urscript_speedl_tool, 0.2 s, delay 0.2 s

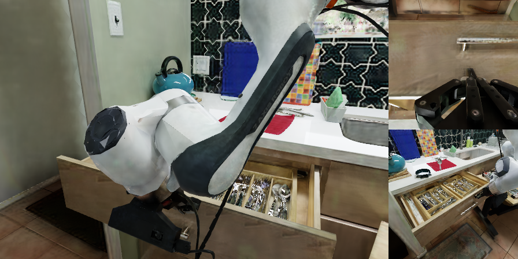R -25 376 478, 26 80 55, -90 -1 44, 0. Camera 298, 0 34 94, 100 0 0

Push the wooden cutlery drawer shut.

speedl(in_tool([-0.113, -0.001, 0.091, 0.00, 0.00, 0.00]), a=5)
rq_move(255)
